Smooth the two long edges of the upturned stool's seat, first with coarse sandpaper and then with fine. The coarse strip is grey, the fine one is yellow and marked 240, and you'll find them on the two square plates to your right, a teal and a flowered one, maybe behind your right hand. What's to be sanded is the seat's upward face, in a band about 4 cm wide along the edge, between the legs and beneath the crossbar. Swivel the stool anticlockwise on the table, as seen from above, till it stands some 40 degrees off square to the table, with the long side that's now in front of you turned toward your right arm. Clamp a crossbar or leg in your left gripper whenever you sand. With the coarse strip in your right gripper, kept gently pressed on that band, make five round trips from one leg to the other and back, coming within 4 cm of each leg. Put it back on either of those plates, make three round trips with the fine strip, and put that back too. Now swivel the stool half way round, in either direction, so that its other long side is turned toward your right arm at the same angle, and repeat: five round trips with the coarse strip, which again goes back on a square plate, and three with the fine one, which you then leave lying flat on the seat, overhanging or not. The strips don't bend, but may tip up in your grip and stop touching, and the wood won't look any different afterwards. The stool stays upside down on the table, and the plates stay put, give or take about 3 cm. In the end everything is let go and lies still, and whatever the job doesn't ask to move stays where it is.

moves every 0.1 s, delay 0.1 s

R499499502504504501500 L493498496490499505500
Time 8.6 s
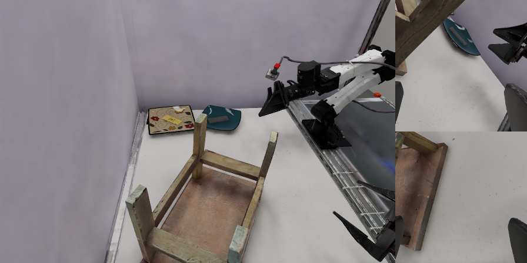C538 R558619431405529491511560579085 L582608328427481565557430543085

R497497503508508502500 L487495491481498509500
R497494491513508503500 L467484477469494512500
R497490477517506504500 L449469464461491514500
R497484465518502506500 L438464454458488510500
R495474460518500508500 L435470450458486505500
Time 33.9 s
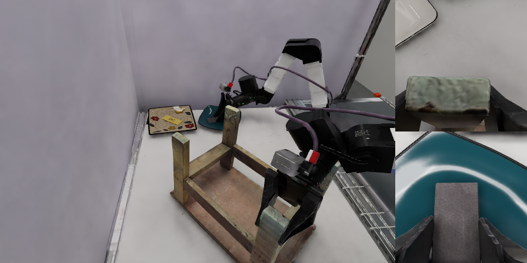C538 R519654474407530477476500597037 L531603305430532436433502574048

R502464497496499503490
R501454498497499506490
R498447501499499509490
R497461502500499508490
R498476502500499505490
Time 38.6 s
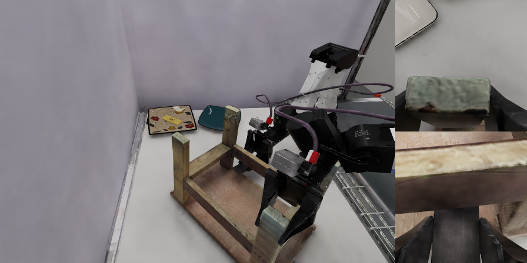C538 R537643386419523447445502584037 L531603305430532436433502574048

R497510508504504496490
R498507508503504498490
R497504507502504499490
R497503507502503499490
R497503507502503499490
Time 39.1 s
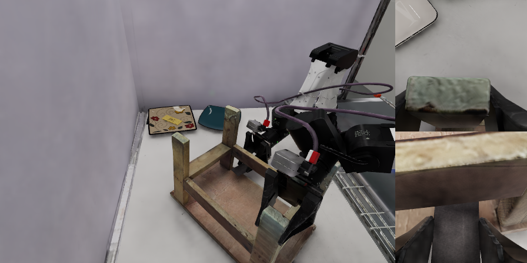C538 R536645387419527448446501584037 L531603305430532436433502574048

R498503506502503499490
R498501504
hold
hold
R500498499
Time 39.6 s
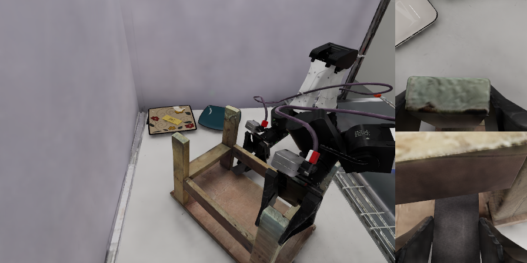C538 R536647389418530451449501586037 L531603305430532436433502574048

R500498499
R500498499
R500498498
R500498499
R501498499
R501499499
hold
R506513503501501493490
R512527508502502486490
R513530510503502485490
R513527509503502486490
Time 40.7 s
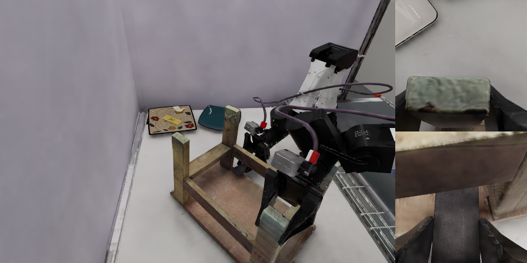C538 R536648389419532452449501586037 L531603305430532436433502574048

R514518499501499490490
R517513489501496493490
R531512470501490494490
R545511453501484494490
R563511436502477496490
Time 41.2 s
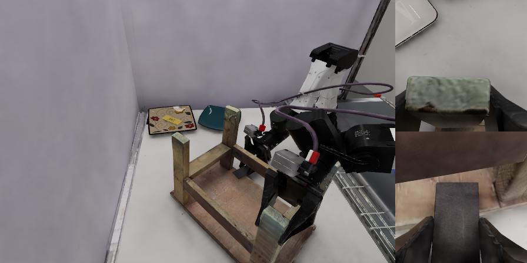C538 R538652389420538453450503587037 L531603305430532436433502574048

R572509431503473498490
R573508438505473500490
R571508446507473503490
R556507463507478504490
R544507475507482504490
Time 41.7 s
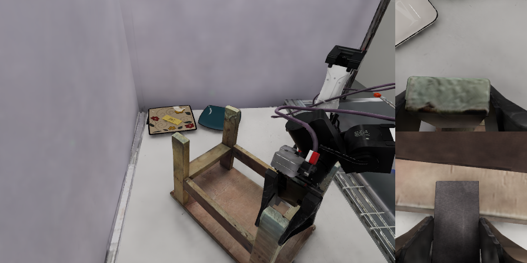C538 R564652361440539430424500565037 L531603305430532436433502574048

R517507494506492503490
R498507507505499501490
R475507526504507500490
R457507540503513499490
R439507560502521498490
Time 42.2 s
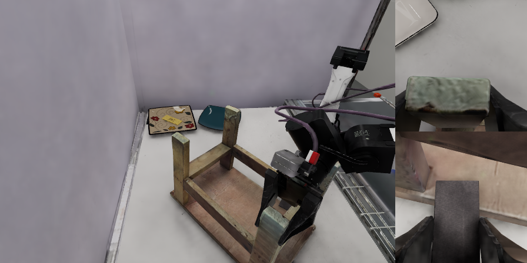C538 R569652357445539426419496558037 L531603305430532436433502574048

R435507569501525496490
R443507570498525494490
R452507568495524493490
R467507553494519493490
R479507539494515493490
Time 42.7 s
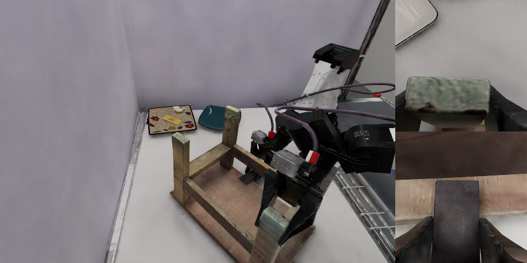C538 R541652385423539449445499583037 L531603305430532436433502574048

R499507510496505494490
R513507489497497495490
R529506466498489496490
R543505447499483497490
R561505432501476498490
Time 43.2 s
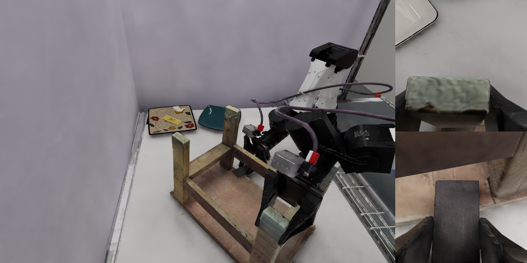C538 R540652388422540452449504586037 L531603305430532436433502574048

R571506428502473499490
R573506435504472502490
R571505444506473504490
R556505461506478505490
R543505473506483505490
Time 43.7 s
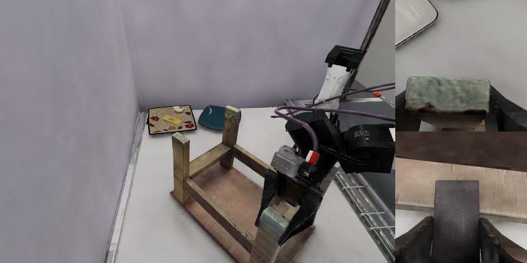C538 R564652361441539430423501564037 L531603305430532436433502574048

R516505493505492504490
R497505506503499502490
R472505526503508501490
R454505540502514500490
R438505559501521499490
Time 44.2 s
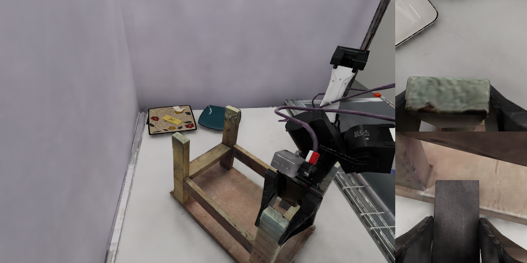C538 R567652359443539428420496560037 L531603305430532436433502574048

R435505567500524497490
R443505568497524495490
R452505566494524493490
R468505550493519493490
R480505537493514493490
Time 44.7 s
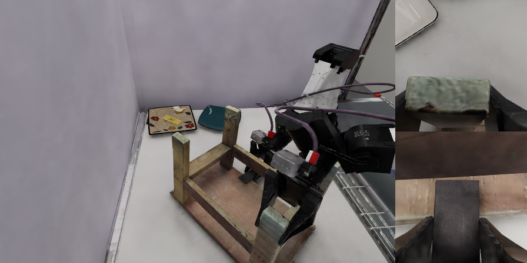C538 R541652386423539450445498584037 L531603305430532436433502574048

R494505517495506495490
R501505505496502496490
R503497494500498500490
R502489490502495503490
R502489490502495503490
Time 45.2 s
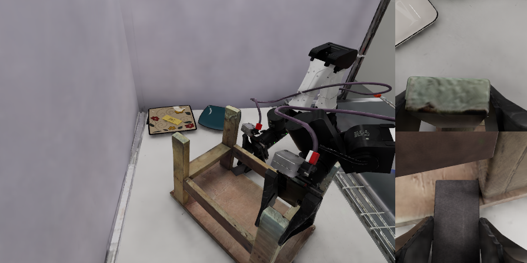C538 R537652392420540455453503588037 L531603305430532436433502574048

R501489492502496504490
R502491492501496503490
R503494493500497502490
R503494494500497502490
R503494494500497501490
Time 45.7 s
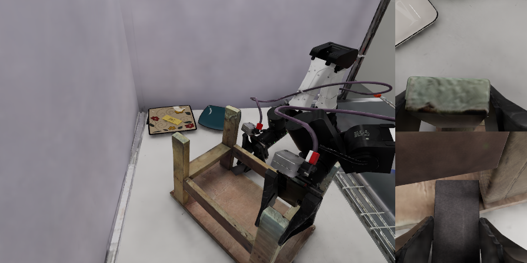C538 R536651392420539455451501587037 L531603305430532436433502574048

R502495494
R502496496
R501498498
hold
hold
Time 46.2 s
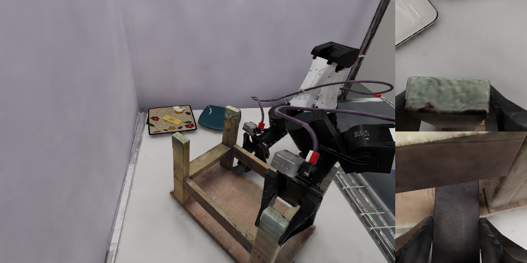C538 R537649390420538454450500587037 L531603305430532436433502574048

hold
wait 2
R503508503500502496490
R507516506500503491490
R509520508500504489490
R510521509501504488490
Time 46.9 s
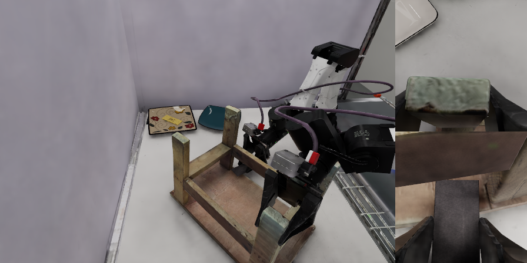C538 R538651391421541454450501586037 L531603305430532436433502574048

R512515499500501492490
R515511490500498494490
R529511471500491495490
R542510454500485495490
R557509441501479497490
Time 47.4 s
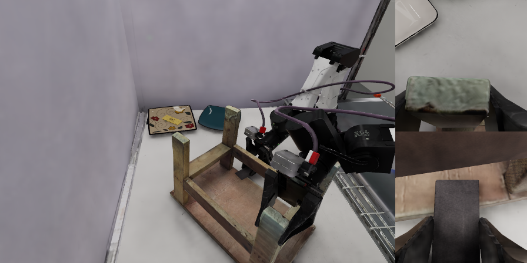C538 R542652386425544450446503584037 L531603305430532436433502574048

R565508436502476498490
R567508442504475501490
R565507449506476504490
R550508466507481505490
R536507478506486505490
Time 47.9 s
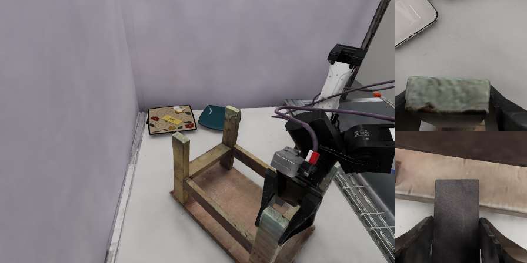C538 R567653361445544429421500562037 L531603305430532436433502574048

R509507498505496503490
R492507509503501501490
R471508525503509500490
R451508541502515499490
R433508561501524498490
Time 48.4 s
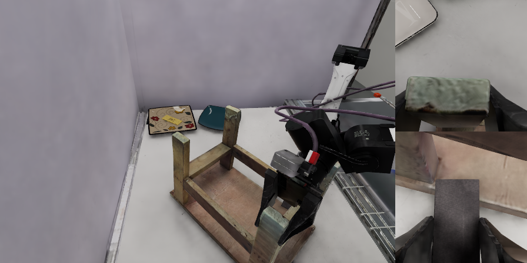C538 R569652359446544428418495558037 L531603305430532436433502574048

R427508573500528496490
R437508573497528494490
R446508571495527492490
R463508556494523492490
R475508543494518493490
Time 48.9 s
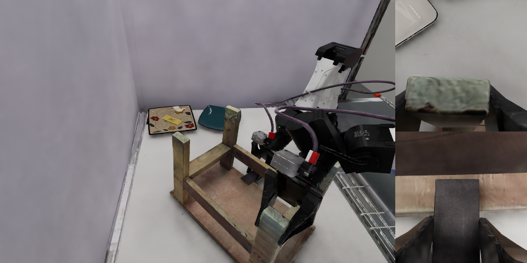C538 R543652385426544449443498582037 L531603305430532436433502574048

R494507515495508494490
R507507495497501496490
R524507471498492497490
R539507452499486497490
R556506437500479498490
